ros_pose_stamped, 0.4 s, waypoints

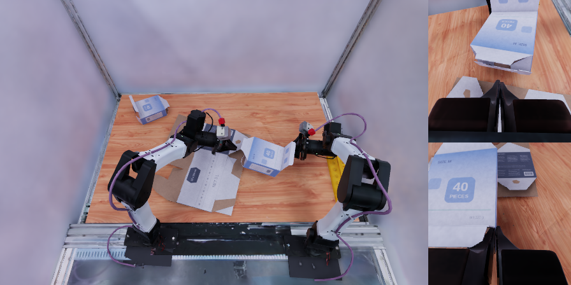R 351 -209 124, 21 95 -22, 97 -24 -8, 2. L 331 -3 160, 2 -97 -25, -99 2 -13, 0. Camera -146 34 953, 53 5 -85, 6 -100 -2
right_pose: {position: {x: 0.3509, y: -0.2093, z: 0.1238}, orientation: {x: -0.630, y: -0.464, z: -0.470, w: 0.409}}
right_gripper: {position: 0.0025}
left_pose: {position: {x: 0.3306, y: -0.0026, z: 0.1604}, orientation: {x: 0.527, y: -0.591, z: 0.464, w: 0.398}}
left_gripper: {position: 0.0000}

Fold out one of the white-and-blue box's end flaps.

right_pose: {position: {x: 0.3511, y: -0.2094, z: 0.1241}, orientation: {x: -0.630, y: -0.464, z: -0.471, w: 0.408}}
right_gripper: {position: 0.0000}
left_pose: {position: {x: 0.3271, y: -0.0289, z: 0.1576}, orientation: {x: 0.548, y: -0.612, z: 0.425, w: 0.379}}
